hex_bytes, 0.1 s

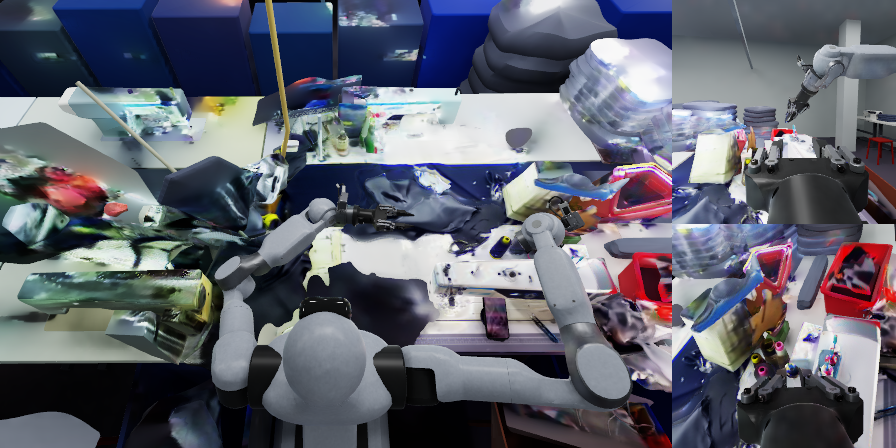R 699 973 572, 60 73 34, 35 15 -93, 18. L 245 953 630, 98 -7 -16, -17 -4 -99, 43. Camera 1298, 0 84 54, 100 0 0

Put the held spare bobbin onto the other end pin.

8A089C84973484A81FEF5800800800800800800831
